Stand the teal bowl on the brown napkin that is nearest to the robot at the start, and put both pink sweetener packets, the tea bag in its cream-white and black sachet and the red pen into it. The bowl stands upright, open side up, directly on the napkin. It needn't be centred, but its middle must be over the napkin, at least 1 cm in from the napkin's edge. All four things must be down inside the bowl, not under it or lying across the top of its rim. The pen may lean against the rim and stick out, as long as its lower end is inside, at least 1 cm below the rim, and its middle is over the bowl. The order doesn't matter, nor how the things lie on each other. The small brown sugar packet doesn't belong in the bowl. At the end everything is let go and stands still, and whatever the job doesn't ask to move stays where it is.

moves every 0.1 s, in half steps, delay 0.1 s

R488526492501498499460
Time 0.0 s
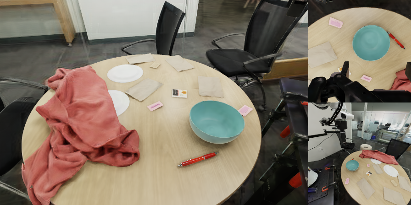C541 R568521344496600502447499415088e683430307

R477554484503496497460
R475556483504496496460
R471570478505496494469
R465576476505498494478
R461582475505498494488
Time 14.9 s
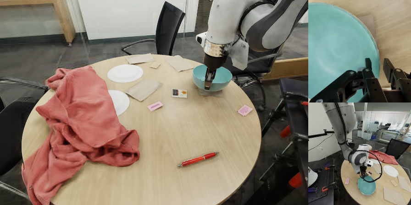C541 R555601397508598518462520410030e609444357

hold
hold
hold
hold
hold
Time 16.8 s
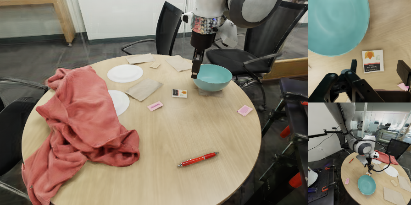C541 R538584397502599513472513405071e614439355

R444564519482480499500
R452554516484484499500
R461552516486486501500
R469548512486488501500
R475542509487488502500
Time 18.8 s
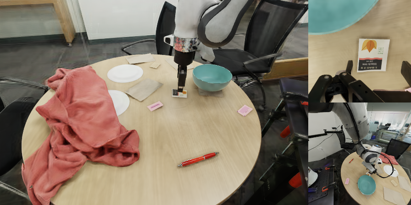C541 R526603400500600501487501401078e604457369

hold
hold
hold
hold
hold
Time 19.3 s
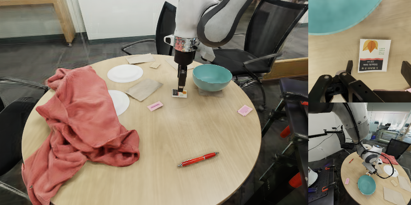C541 R526604401500600500487500401078e604457369

hold
R500514500
R500526500
R499536501
R497538503
R496534507503502500500
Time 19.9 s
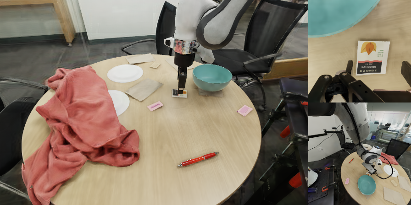C541 R527606400500600498487498401078e604459370

R495528509
R493524510
R493524510506500503500
R492524509506500503500
R493520507506500503500
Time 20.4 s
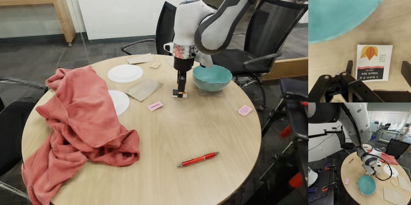C541 R527611400501600497486497401078e602462372

R493514507507500501500
R495508509507500501500
R493504510509500503500
R495502509509500503500
R495502509507500501500
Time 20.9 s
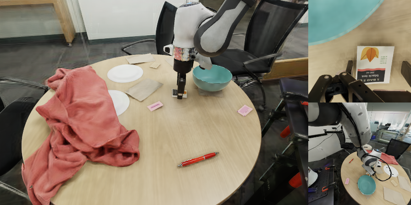C541 R527613400501600497486497401078e601464372

R497502506507500501500
hold
hold
hold
R503500500
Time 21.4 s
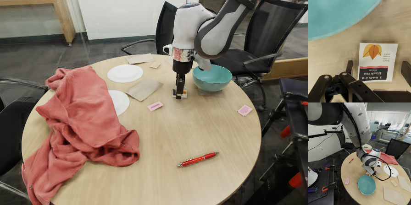C541 R526613401500600500486500401078e600464371

R504500498
R503498497
R503498497
R503498497
R503498497
R503500497499500499484
R503498497499500499484
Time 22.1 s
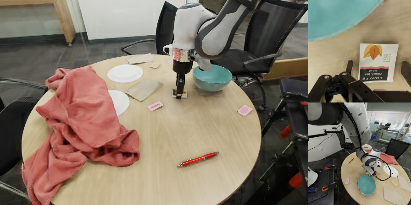C541 R526613401500600500486500401076e600464371

R501498499500500500479
R501498499500500500488
R501498499499500499460
R504496498499500499460
R504496498499500499460
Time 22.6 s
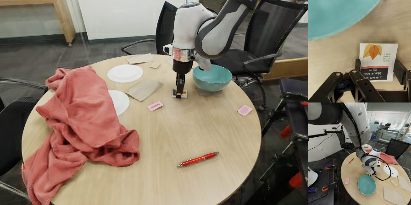C541 R526613401500600501486501401056e600463371

R504496498499500499460
R503472500
R503448500
R504410498
R507378495
R511398494
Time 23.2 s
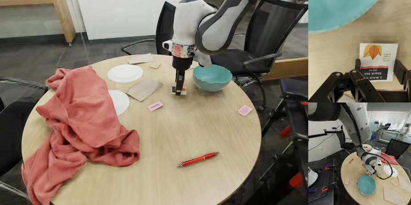C541 R524607401499600501486501401056e602460370

R514430491
R517466488
R515490487493498499490
R510498490
R503498497
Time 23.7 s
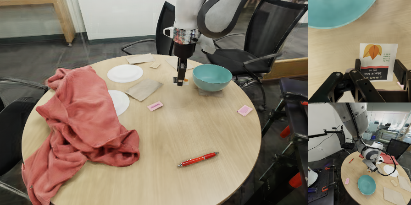C541 R526597401500600501486501401056e606453367

R499496501
R496496502
R496496502
R496496502
hold
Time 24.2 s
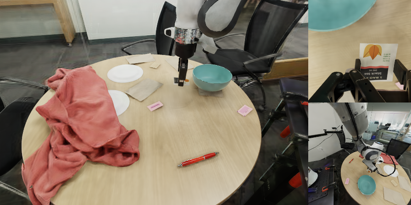C541 R526597400500600499486499401056e607453367

hold
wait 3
R506478505
R514456508501498499490
R548436522501490499490
R579426532500482500490
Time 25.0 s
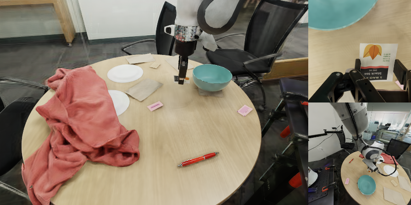C541 R527594401500600500487500401056e609451366

R602442537500478500490
R610462537500478500490
R609480530500478500490
R599504526501478501490
R590518523500478503490
